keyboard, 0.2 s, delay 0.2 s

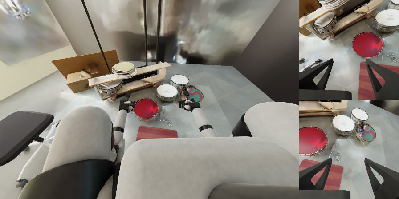R 333 612 538, 12 66 74, 98 -22 3, 89. L -211 609 531, -12 65 75, 98 20 -1, 89. Base. Camera 1200, -1 73 69, 100 1 0

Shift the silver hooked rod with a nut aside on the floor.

L> x1 B 10 -3 0.6
